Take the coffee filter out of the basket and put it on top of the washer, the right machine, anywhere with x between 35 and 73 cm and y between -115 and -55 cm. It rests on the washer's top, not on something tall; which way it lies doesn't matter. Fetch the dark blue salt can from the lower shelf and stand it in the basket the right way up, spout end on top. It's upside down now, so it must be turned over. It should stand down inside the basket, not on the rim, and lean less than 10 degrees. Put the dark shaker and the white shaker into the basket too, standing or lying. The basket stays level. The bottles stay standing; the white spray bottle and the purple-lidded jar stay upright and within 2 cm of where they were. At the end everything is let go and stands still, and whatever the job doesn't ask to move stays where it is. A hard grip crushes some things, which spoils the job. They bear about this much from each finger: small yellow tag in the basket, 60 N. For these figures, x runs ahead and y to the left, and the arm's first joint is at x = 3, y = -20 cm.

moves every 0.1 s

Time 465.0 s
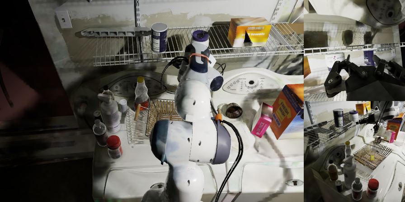C550 R542694491471532590404491473087e528639330

R463484513515498499500
R471488511511498499500
R470488514511498499500
R472488516511498500500
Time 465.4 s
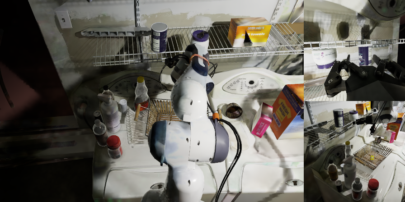C550 R532689493469519593405494470087e526639330

R471489518512498500500
R474494518510498499500
R479498519508498499500
R483502520506499499500
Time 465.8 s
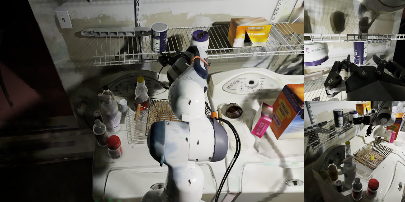C550 R524685495467508594406497467087e526639330

R486504520505499499500
R488505519504499499500
R489505518503499499500
R490505518
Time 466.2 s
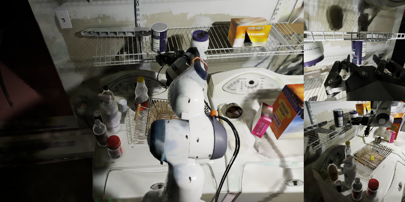C550 R521684497466504594406498466087e526640332

R491506518502500500500
R491506518502500500500
R493508518
R495509516
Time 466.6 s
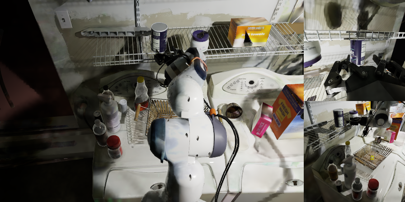C550 R519684499465501594406498465087e526640333

R497508514
R497508513
R498507512
R498507510
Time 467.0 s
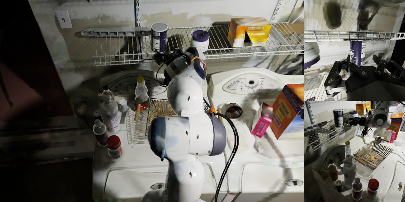C550 R518684501465501594406499465087e526641335

R500506508
R501504505
R502501501
R502499499
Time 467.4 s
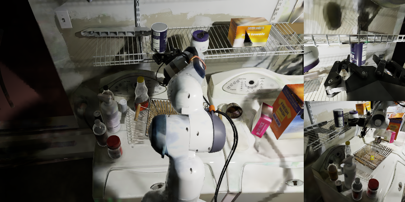C550 R518686503465502594406499465087e527642338

R502498497
R501498497
R501499497
R501499497
R501499497
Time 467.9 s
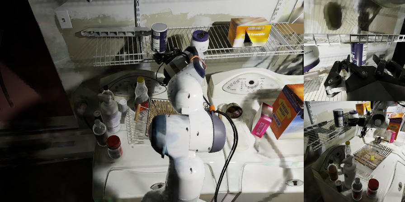C550 R518686503466502594406499466087e527642338

R500499497
R500499497
R499499497
R499499497
R499499497
R500499497
R500499497
R500499497
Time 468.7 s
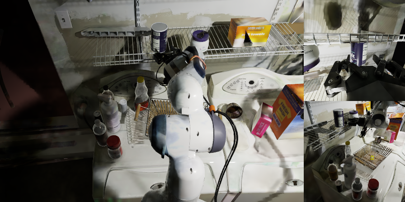C550 R518686503466501594406499466087e527642338

R500500497
R500501497
R500502497
R500501498
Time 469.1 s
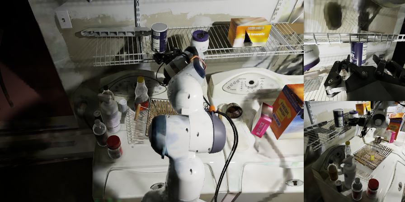C550 R518686503466502594406499466087e527642337

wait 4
R499501503
R499502506
R497504513
R494506520
R491507529
R489509538
